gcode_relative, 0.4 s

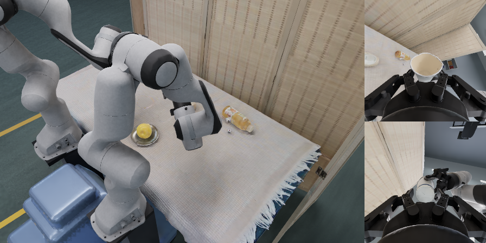R 449 -47 315, 39 78 49, -89 45 1, 68. L 457 -10 338, 51 -83 -24, -18 -37 91, 64. Camera -188 -752 1057, 47 48 -74, 72 -70 0

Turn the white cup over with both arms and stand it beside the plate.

T1 G91 G1 X1.9 Y-43.3 Z-24.0 A-7.3 B8.3 C1.0 S68.0
T2 G91 G1 X-3.7 Y2.7 Z1.5 A4.2 B-2.7 C-3.9 S64.3
